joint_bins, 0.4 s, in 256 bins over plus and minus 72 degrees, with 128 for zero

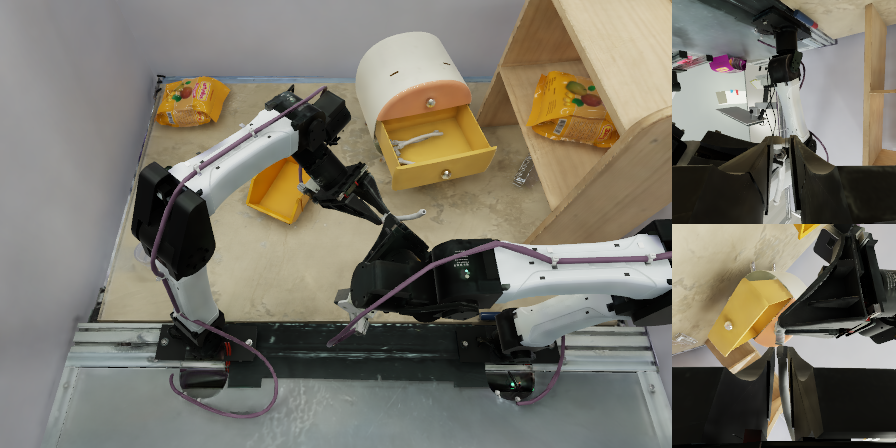R joints 91 74 70 -62 48 -66, 145 -50 265, 73 29 -62, 27 71 65, 13. L joints -38 103 92 -74 50 -93, 179 -31 239, -43 -63 -64, 80 -59 4, 18. Camera -168 31 879, 46 1 -89, 1 -100 -1

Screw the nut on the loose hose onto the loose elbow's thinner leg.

128 128 128 128 128 128 0 128 128 128 128 128 128 0
